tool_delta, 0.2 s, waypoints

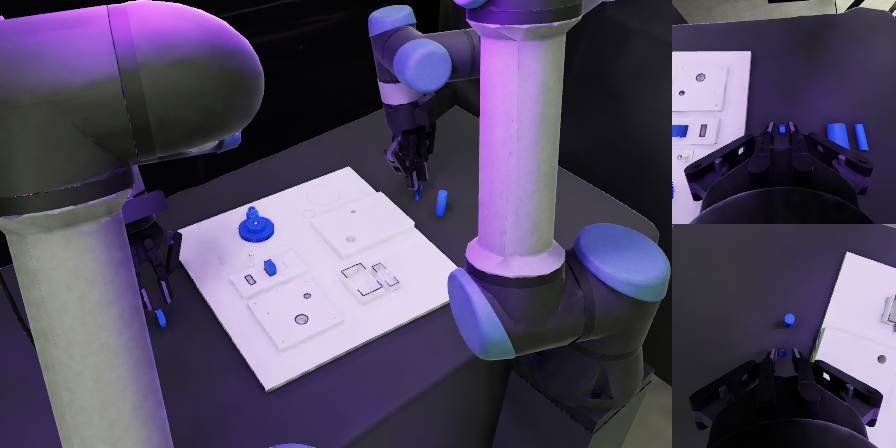R 145 782 1044, 20 97 -15, -62 0 -78, 25. L -272 777 743, 25 88 -40, -85 0 -53, 21. Camera 835, 0 65 76, 100 0 0

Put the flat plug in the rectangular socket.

R501499500500499500499 L493501513500501500500
